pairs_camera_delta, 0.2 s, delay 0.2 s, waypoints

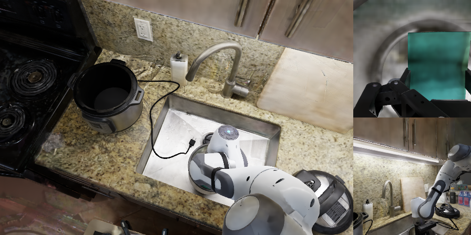R 130 250 1069, -11 59 80, -87 -44 20, 66. Camera 1105, 0 -44 -90

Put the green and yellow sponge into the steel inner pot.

position x=+6 y=+2 z=+17 rotation rx=-0.4 ry=+0.4 rz=-1.5 grip=+15
